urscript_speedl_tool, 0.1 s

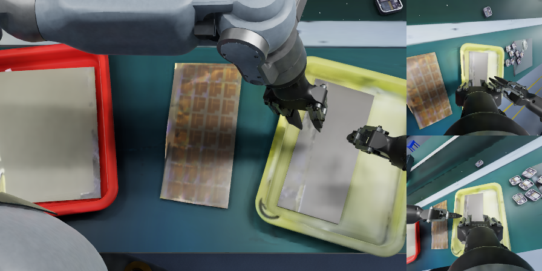R 263 773 274, -17 89 42, 90 31 -30, 43. L 180 772 302, 39 91 -13, 86 -41 -30, 30. Camera 841, 1 94 35, 100 -1 0

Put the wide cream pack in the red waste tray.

speedl(in_tool([-0.041, 0.018, 0.040, -0.03, -0.05, 0.03]), a=5) # right
rq_move(151) # right
speedl(in_tool([-0.002, -0.048, 0.052, 0.03, -0.04, -0.02]), a=5) # left
rq_move(179) # left
